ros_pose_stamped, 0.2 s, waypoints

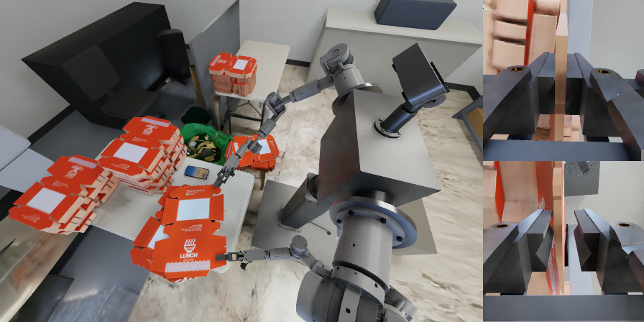R 474 102 206, 26 97 -5, 7 3 100, 18. L 333 419 204, 94 34 -8, 7 3 100, 6. Camera 230 406 1051, 16 -50 -85, -96 -29 0
right_pose: {position: {x: 0.4740, y: 0.1015, z: 0.2059}, orientation: {x: 0.115, y: 0.715, z: 0.686, w: 0.068}}
right_gripper: {position: 0.0180}
left_pose: {position: {x: 0.3327, y: 0.4186, z: 0.2038}, orientation: {x: 0.420, y: 0.602, z: 0.557, w: 0.389}}
left_gripper: {position: 0.0059}

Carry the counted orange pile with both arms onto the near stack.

right_pose: {position: {x: 0.4693, y: 0.0802, z: 0.2077}, orientation: {x: 0.112, y: 0.718, z: 0.684, w: 0.071}}
right_gripper: {position: 0.0263}
left_pose: {position: {x: 0.3319, y: 0.4167, z: 0.2048}, orientation: {x: 0.413, y: 0.604, z: 0.567, w: 0.380}}
left_gripper: {position: 0.0000}
